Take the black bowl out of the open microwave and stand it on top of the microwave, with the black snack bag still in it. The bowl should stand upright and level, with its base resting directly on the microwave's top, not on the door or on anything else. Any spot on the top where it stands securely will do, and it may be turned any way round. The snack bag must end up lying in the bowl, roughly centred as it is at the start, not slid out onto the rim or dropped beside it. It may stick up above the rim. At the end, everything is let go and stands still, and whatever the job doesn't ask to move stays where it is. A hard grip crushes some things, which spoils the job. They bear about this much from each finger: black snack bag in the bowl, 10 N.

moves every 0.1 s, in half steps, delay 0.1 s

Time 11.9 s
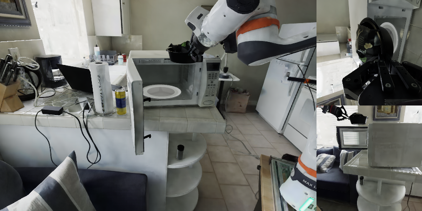C524 R533517438486545588509589456009e656487346

R478440648
R464478668
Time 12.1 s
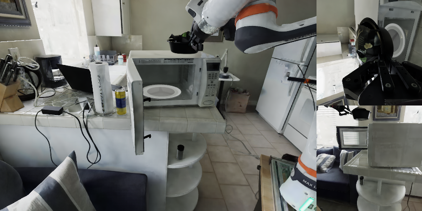C524 R533510447487545588508589455009e654487349

R456498680
R452504682
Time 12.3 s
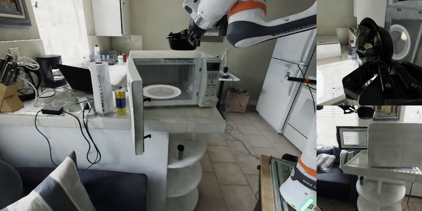C524 R532511459487547587508588453009e649486354

R452502682
R454500670
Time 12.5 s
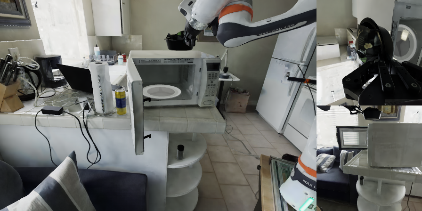C524 R529512472488548587508588452009e642485359

R457500659506498501490
R463514630506496501490
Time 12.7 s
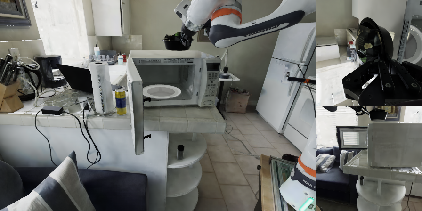C524 R528513481488548587508587452009e638485364

R466526606506496501490
R473536572506496501490
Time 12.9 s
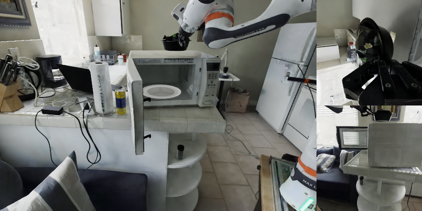C524 R526516492488548587508588452009e632486369

R480540547506496501490
R485528526506496503490
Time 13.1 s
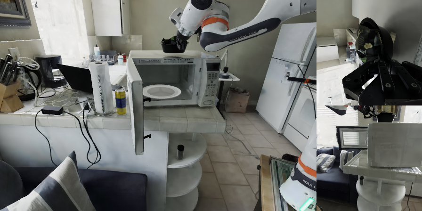C524 R524520496488548587510587452009e629487372

R490518515505498505490
R495504509505498505490
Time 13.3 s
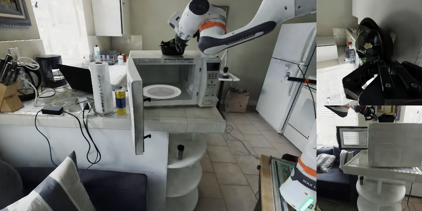C524 R524522497488548587510588453009e628488373

R497502506505498505490
R497502506505498505523
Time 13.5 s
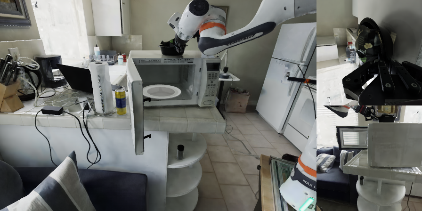C524 R523522497488548587510588453009e628488373

R497502505505498505523
R498500498503498506523
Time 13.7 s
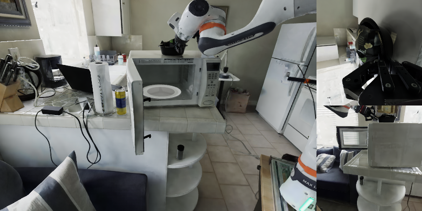C524 R523522497488547587510588453017e628488373

R499498494503498506515
R504492471503498504507
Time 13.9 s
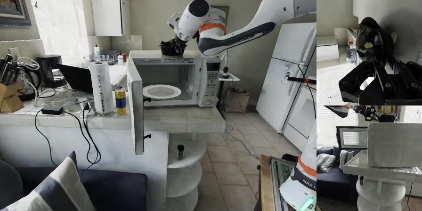C524 R523522497488547587509588454033e628488374

R509486448
R515476415502498502528
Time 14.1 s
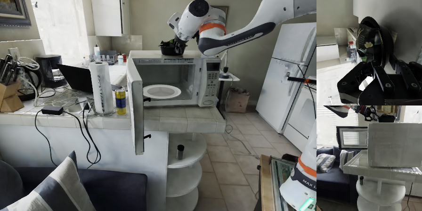C524 R522522496487547587509588454032e628487373

R525470390502500502528
R535468384502502502540
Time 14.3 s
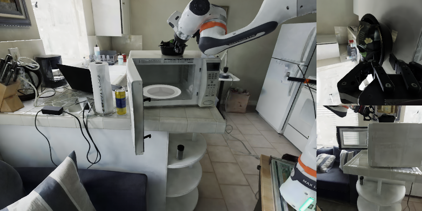C524 R521520491486546587509589455039e630487370

R541472385500502502540
R539486418500502502539
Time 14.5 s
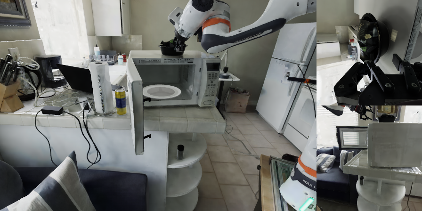C524 R522517485485546588509589455052e633486368

R535498449498504500531
R530508472496504501523
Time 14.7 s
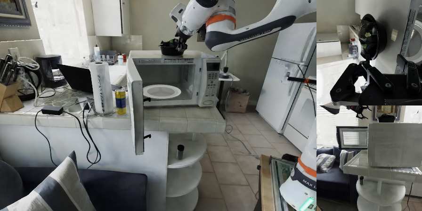C524 R523514479485545588509589456073e636485364

R524512485496504501514
R520512485496504503506
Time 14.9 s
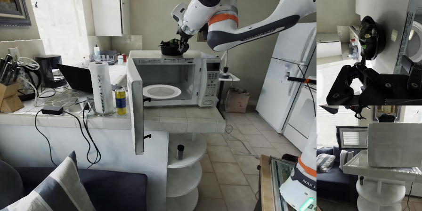C524 R524515478485545588510589456087e637485363

R518510487
R516508488
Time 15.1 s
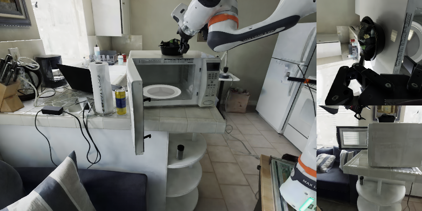C524 R525516478486545588509589455087e638485363

R513504488
R507500491
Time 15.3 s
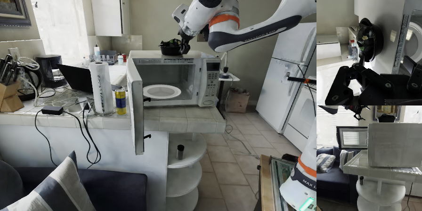C524 R526516477486546588508589455087e638485362

R503500495
hold
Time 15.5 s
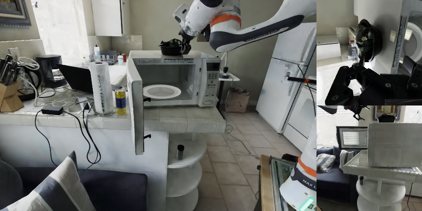C524 R527516476486546588508589455087e639485362

R499500504
R497500505
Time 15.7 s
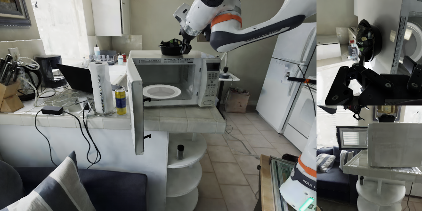C524 R527516476486546588508589455087e640485362

R497500505
R494500503
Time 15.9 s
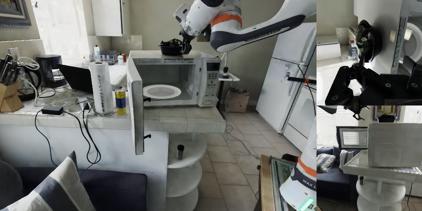C524 R527516476487546588508589454087e639485362

R494500503
R494500503
R494500503
R496500503
R496500503
R496500503
R496500503
R496500503
R496498503
R496498503
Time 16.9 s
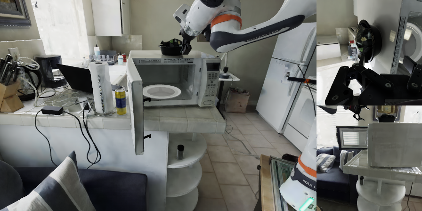C524 R527516476487546588508589454087e639485362

R496496503
R496496503
R496496503
hold
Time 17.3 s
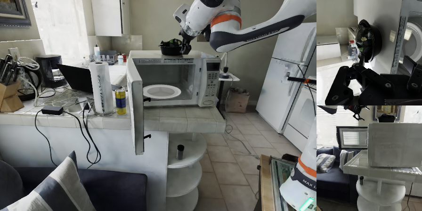C524 R527516477487546588508589454087e639485362

hold
hold
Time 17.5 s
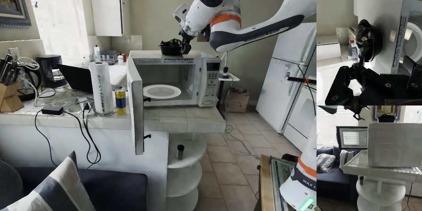C524 R526516477486546588508589455087e639485362

hold
hold
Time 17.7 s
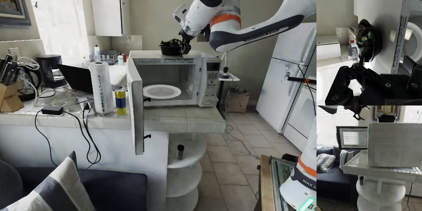C524 R526516477486546588508589455087e639485362

hold
hold
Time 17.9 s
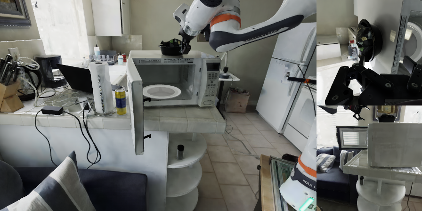C524 R526516477486546588508589455087e639485362

hold
hold
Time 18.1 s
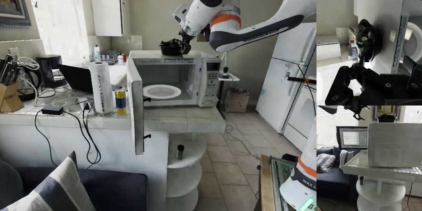C524 R526516477486546588508589455087e639485362

done
